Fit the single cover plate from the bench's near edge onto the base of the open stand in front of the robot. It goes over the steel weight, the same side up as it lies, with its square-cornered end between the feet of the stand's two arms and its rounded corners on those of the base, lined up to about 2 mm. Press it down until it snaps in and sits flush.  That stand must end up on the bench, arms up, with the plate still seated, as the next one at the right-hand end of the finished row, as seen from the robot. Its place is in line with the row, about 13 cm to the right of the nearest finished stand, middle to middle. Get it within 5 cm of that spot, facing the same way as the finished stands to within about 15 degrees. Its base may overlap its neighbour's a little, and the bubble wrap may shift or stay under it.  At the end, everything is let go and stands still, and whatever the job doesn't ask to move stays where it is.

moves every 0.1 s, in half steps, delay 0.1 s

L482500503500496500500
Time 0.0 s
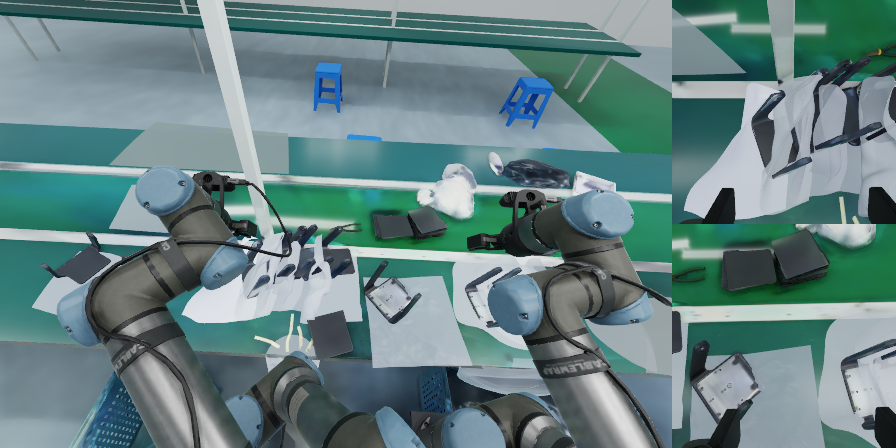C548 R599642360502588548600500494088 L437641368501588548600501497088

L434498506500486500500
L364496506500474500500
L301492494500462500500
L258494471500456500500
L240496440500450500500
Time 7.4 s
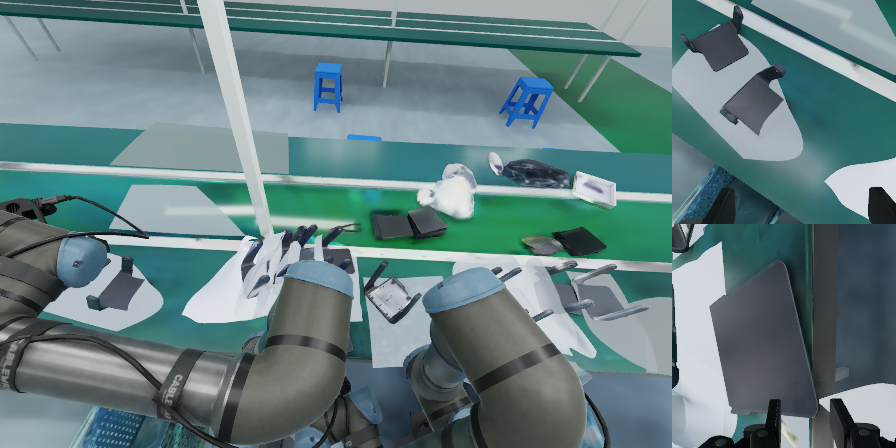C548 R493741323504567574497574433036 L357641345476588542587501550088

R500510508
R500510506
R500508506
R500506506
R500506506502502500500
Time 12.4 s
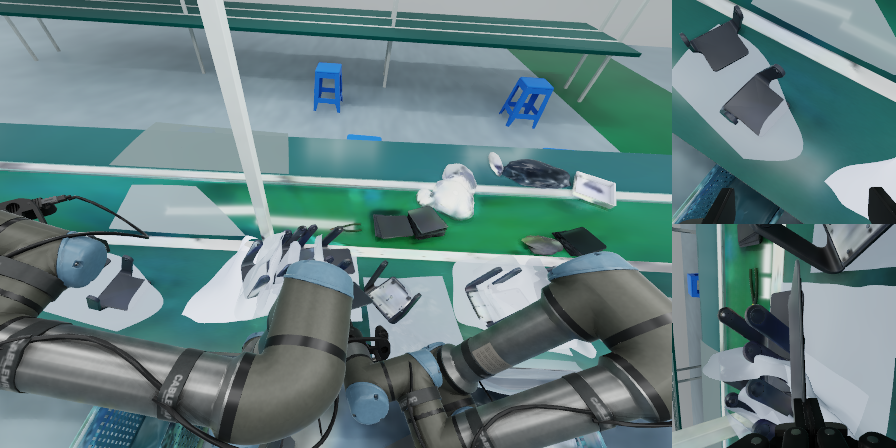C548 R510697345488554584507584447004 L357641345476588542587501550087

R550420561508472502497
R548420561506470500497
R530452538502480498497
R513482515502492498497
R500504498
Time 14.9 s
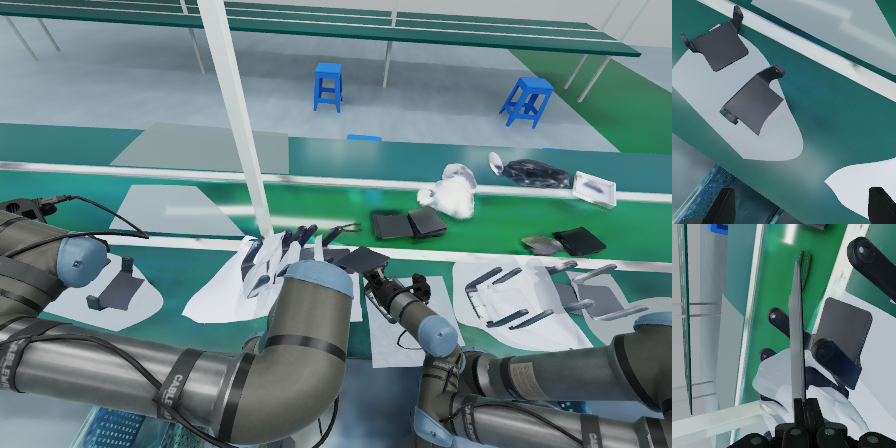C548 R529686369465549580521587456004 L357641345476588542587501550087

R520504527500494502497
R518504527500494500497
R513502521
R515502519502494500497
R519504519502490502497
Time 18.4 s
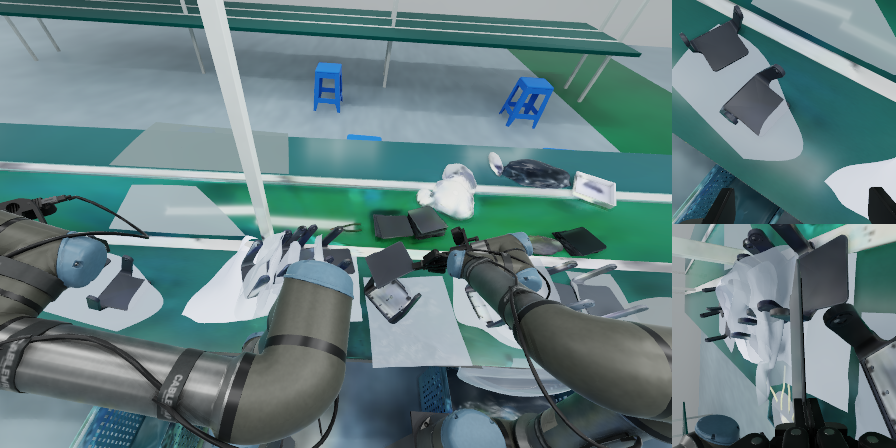C548 R569695381412547506547588508004 L357641345476588542587501550087

R522502503502482498497
R520504503502484498497
R520504503502484500497
R518502503502484500497
R516502503502486500497
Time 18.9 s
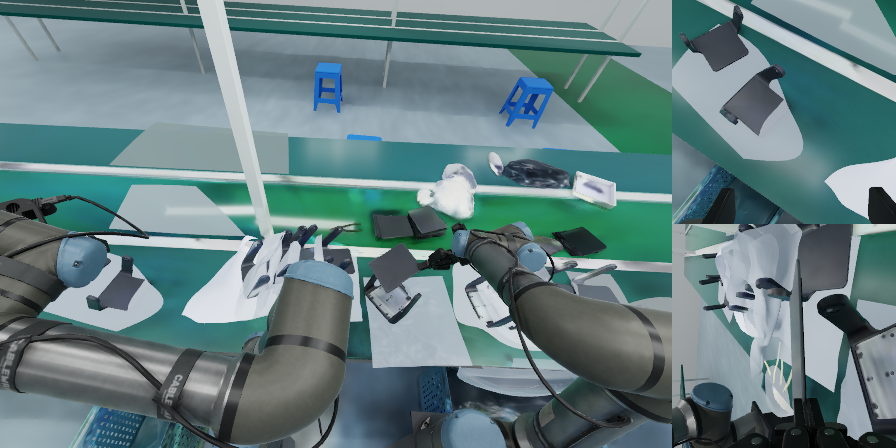C548 R573695381412547493546587516004 L357641345476588542587501550087

R514502501502488498497
R514502501502490500497
R512500501502492500497
R510500503502494500497
R510500501502494500497
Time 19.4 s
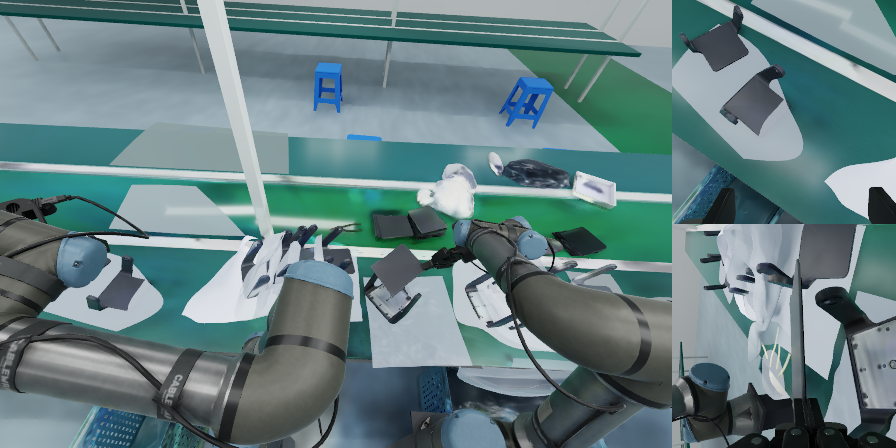C548 R576696381413548486545587521004 L357641345476588542587501550087

R510502501500492500497
R510502501500492500497
R508502504500494498497
R506500502502496500497
R506500502502496500497
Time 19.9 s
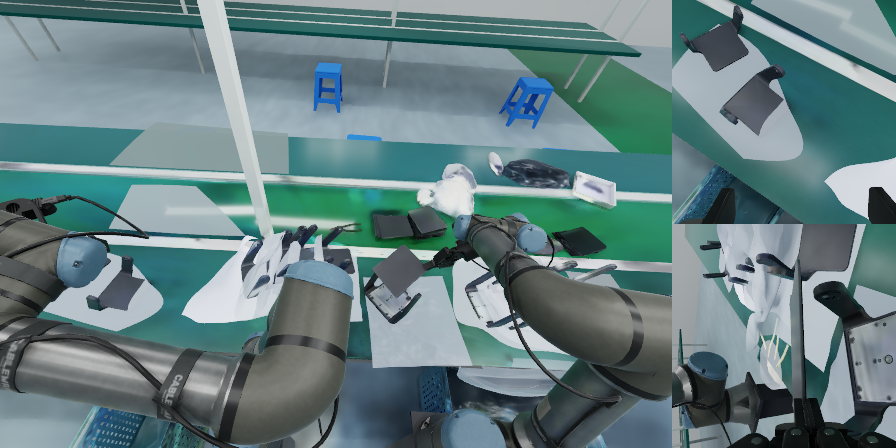C548 R578696381414548482544587523004 L357641345476588542587501550087

R506500502502494500497
R508500504
R508500504500494500497
R506502502
R506502502502494500497
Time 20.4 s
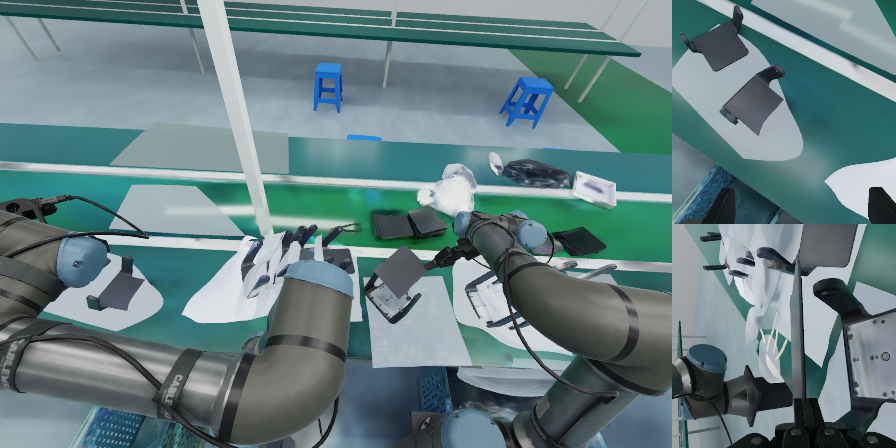C548 R579696381415548479543587525004 L357641345476588542587501550087

R506502502
R508500502502494500497
R508500502
R506500502
hold
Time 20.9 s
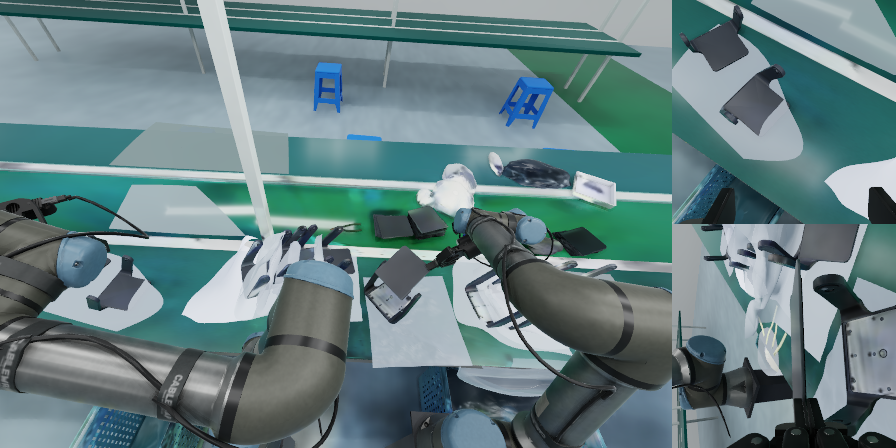C548 R580696381416548476542587528004 L357641345476588542587501550087

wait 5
R500512500
R498524498
R496532496
R496534494
R496534494
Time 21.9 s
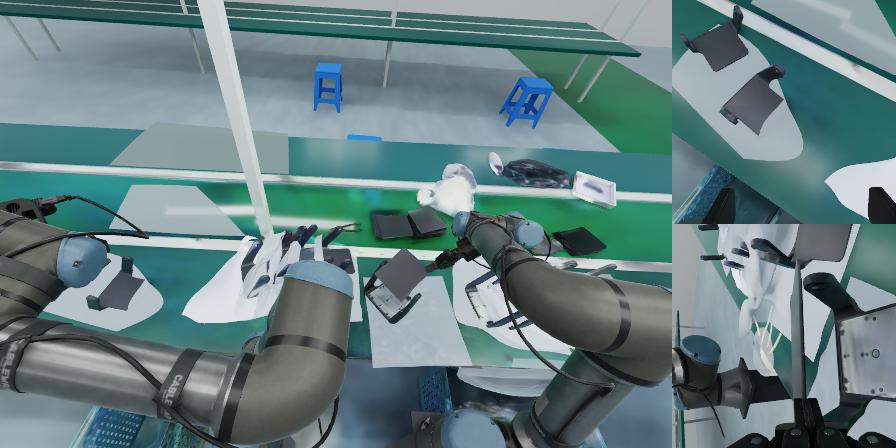C548 R581700381416549476542586528004 L357641345476588542587501550087

R496534494
R496532494
R496522496
R496522496
R496524496
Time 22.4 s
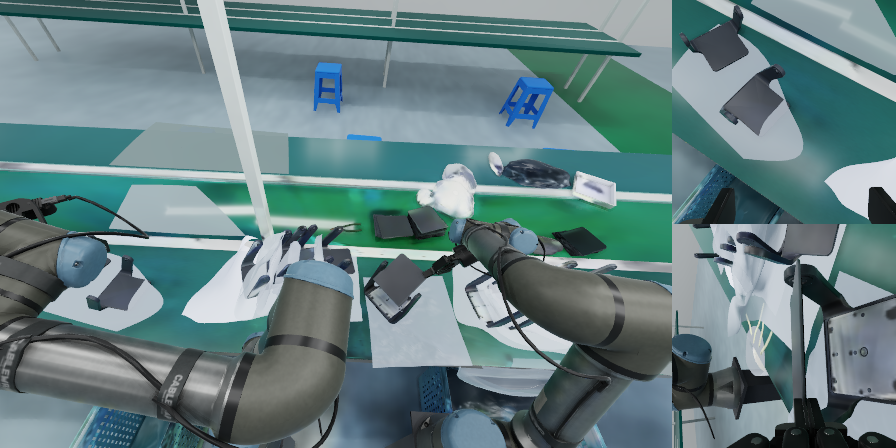C548 R580707380416549476542586528004 L357641345476588542587501550087

R496532494500498500497
R494532494
R494534494
R496534494
R496530494
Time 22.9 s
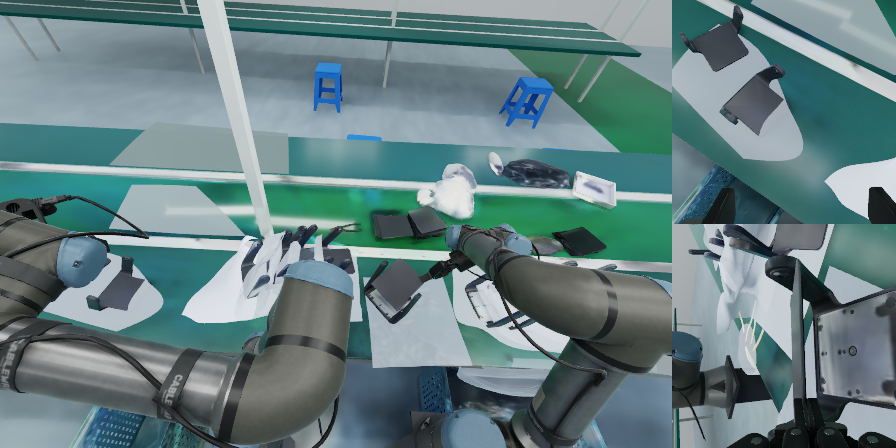C548 R579714379416549476542586529004 L357641345476588542587501550087

R496522496
R494518496
R494518494
R492520492
R492518494
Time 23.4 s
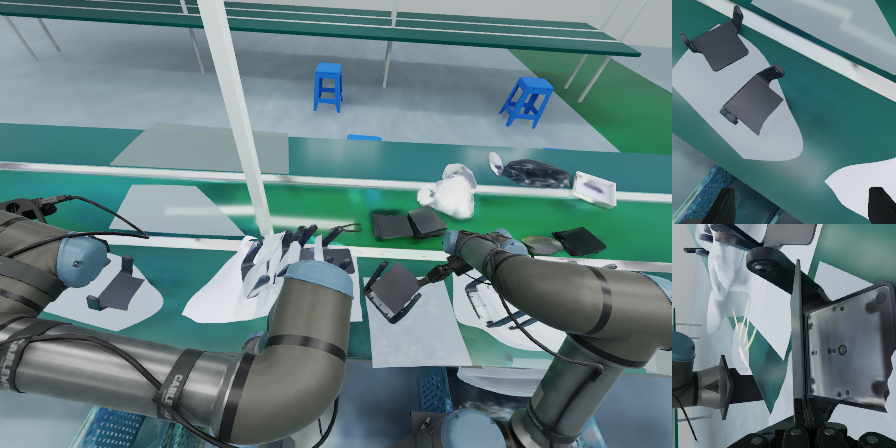C548 R578719378416549476542586529004 L357641345476588542587501550087

R492516496
R494514496
R494514494
R494512494
R494512496
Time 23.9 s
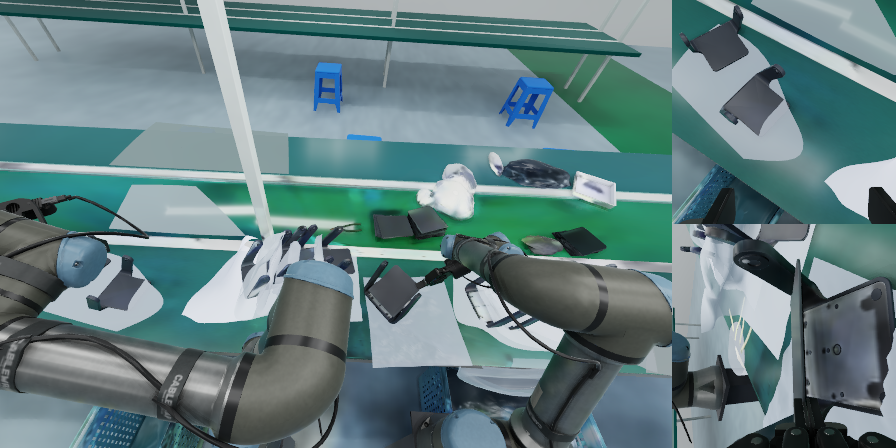C548 R577722377416549476542586529004 L357641345476588542587501550087

R496510496
R496510496
R496508496
R496508496
R496506496
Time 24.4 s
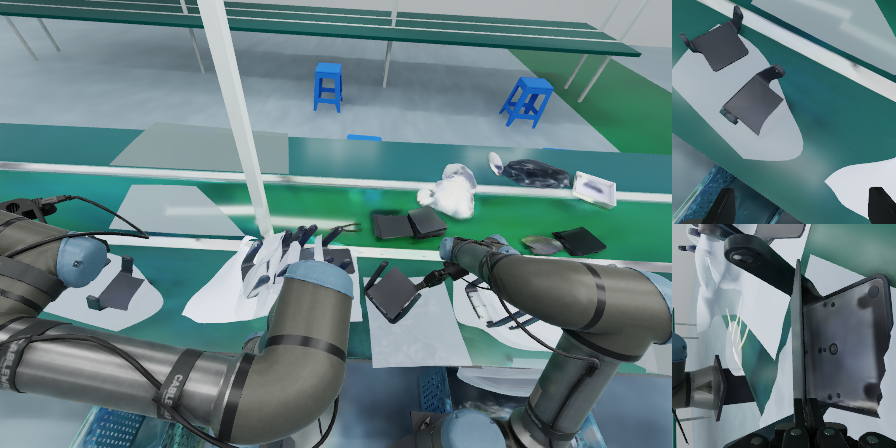C548 R577724377416549476542586529004 L357641345476588542587501550087

R496506496
R496506498
R496506498
R498506498
R498506496
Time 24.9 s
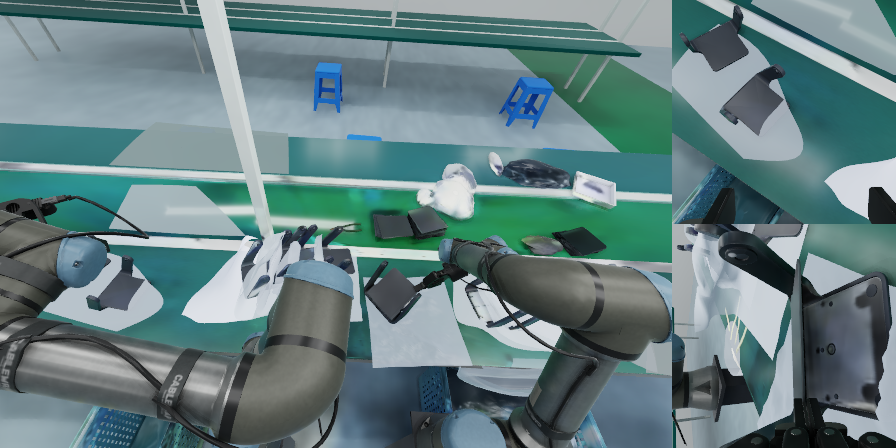C548 R576725377416549476542586529004 L357641345476588542587501550087

R498506496
R496506496
R496506498
R496506498
R498504496
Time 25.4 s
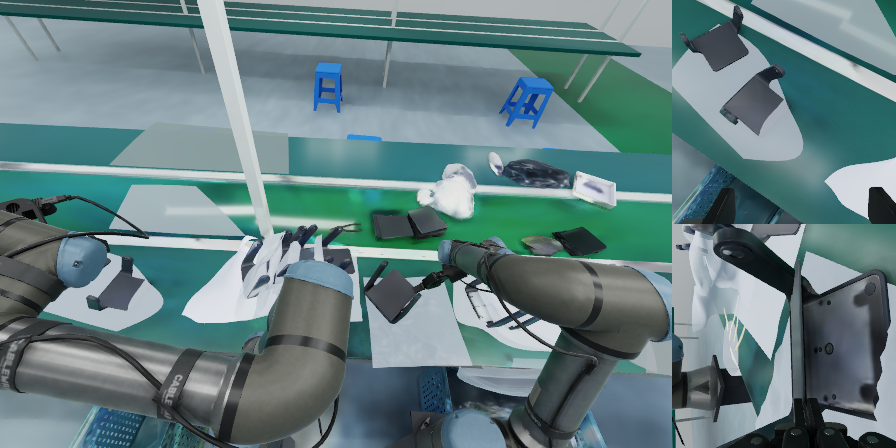C548 R576727376416549476542586529004 L357641345476588542587501550087

R498504496
R498502498
hold
hold
R498506500502500498521
R500510500504500496521
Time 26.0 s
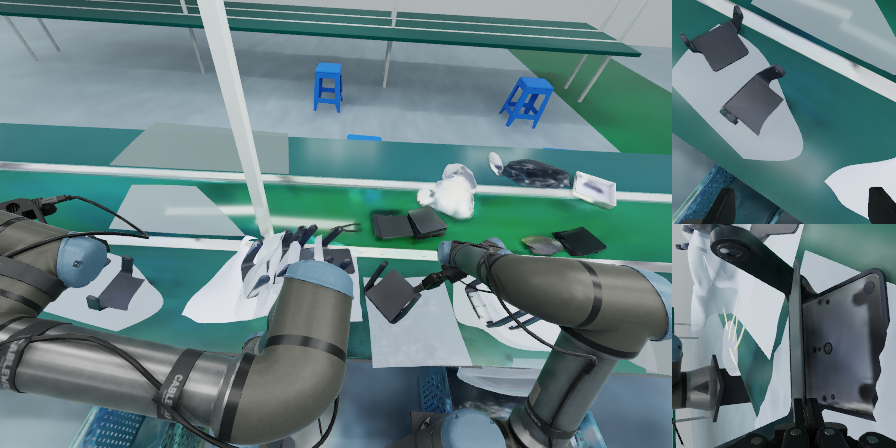C548 R576727376416549476542586529004 L357641345476588542587501550087

R500514500506500492521
R502512500506500492507
R502516502507500490500
R504518502509500487500
R504516502509500487500
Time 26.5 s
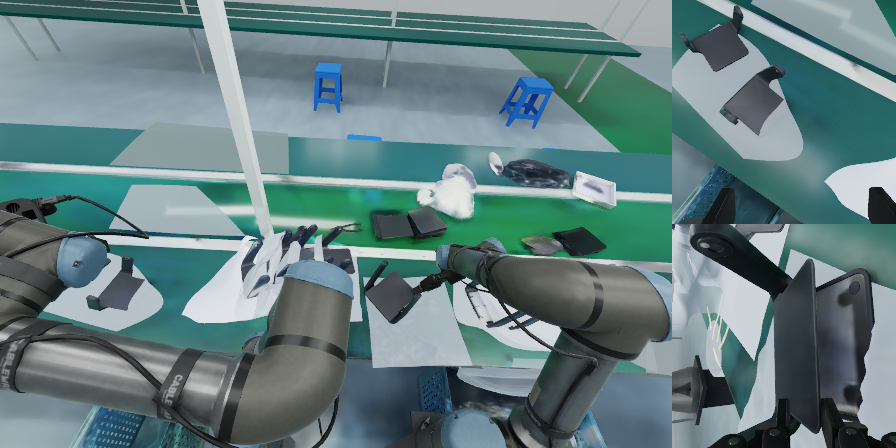C548 R576731377419555478547582532024 L357641345476588542587501550087

R504514500507500490500
R502514502507500490500
R502514502507500490500
R502510502508500492500
R502510500506500494500
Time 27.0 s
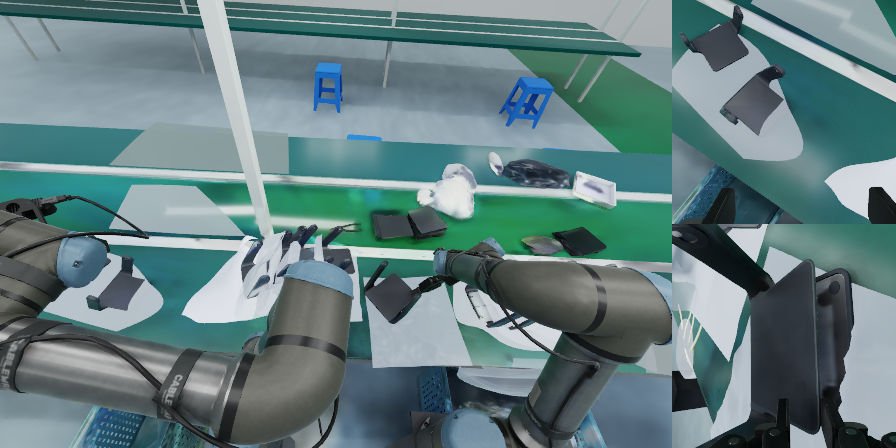C548 R577735377425563482554575537024 L357641345476588542587501550087

R500508500506500494500
R500508500504500494500
R500506500504500494500
R502506500504500494500
R502506500504500494500
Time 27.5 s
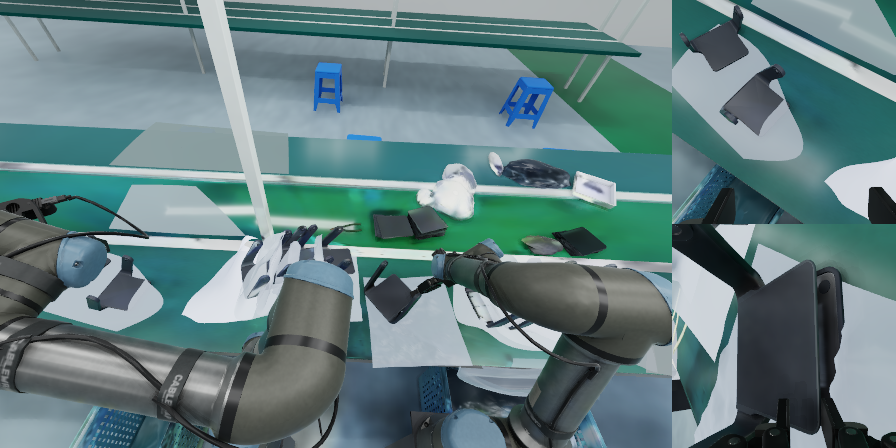C548 R577737377428567484558571540024 L357641345476588542587501550087

R502504500
R500504500504498496500
R500504500
R500504500504500496500
R500504500
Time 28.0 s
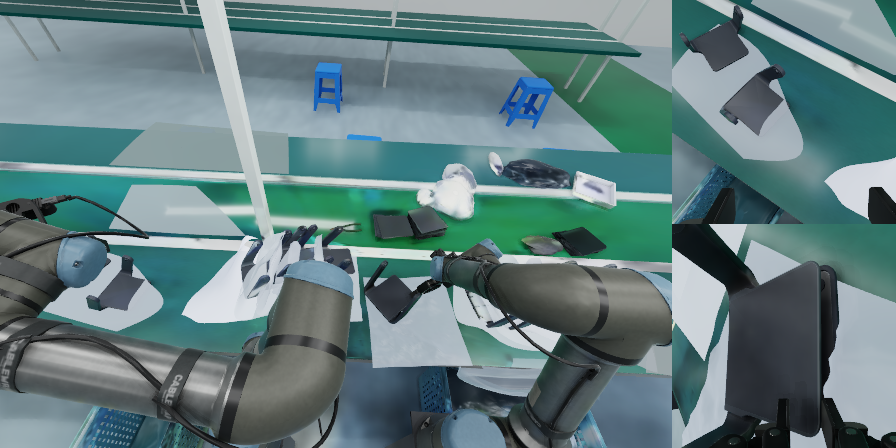C548 R577738377430570485560568542024 L357641345476588542587501550087

R500504498502500496500
R500504500504500496500
R500506498
R500504500504500496500
R502504500
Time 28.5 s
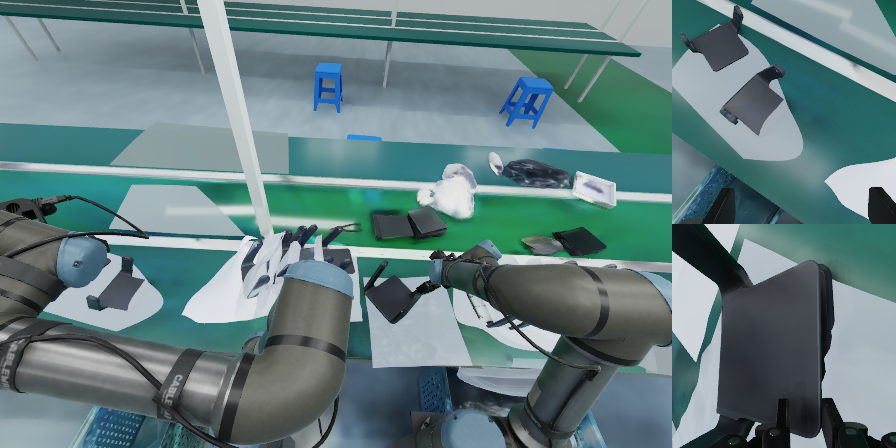C548 R577739377432572487562566543024 L357641345476588542587501550087

R502504500502500496500
hold
hold
hold
hold
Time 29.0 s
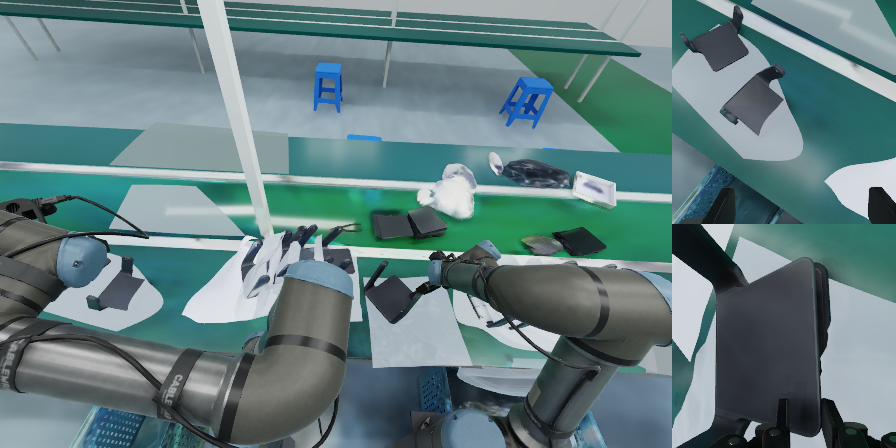C548 R577740377433573488563564543024 L357641345476588542587501550087

R504500504
R508500508
R513500509
R515500509
R519500513
R521498517
R515486513498512492500
